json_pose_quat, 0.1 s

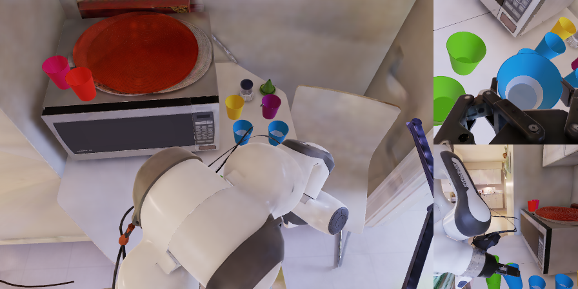R 374 -268 170, 71 31 -63, 63 -68 38, 76. Camera -96 -73 1093, 54 -7 -84, -13 -99 0
{"arm": {"position": [0.374, -0.268, 0.170], "rotation": [0.022, 0.808, 0.401, 0.432], "gripper": 0.076}}

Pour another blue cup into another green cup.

{"arm": {"position": [0.352, -0.238, 0.182], "rotation": [0.052, 0.781, 0.427, 0.453], "gripper": 0.037}}
